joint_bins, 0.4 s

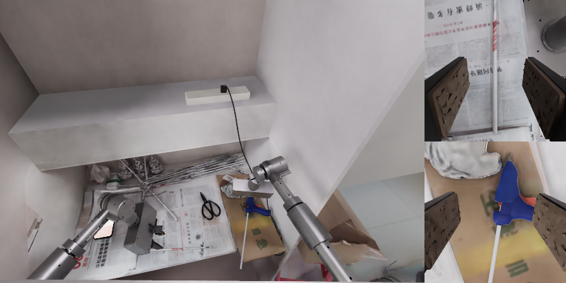R joints 123 -117 -84 -67 -13 75 28, 573 -164 126, 33 -6 -94, -10 -99 2, 58. L joints 83 119 -78 -89 -13 82 62, 392 195 105, 1 -34 -94, -100 -4 0, 43. Torso joints 426. Base. Camera 80 -1 900, 74 0 -68, 0 -100 1

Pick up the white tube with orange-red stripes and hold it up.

136 129 129 145 121 122 137 184 128 121 134 138 121 115 124 98 128 128 128 128
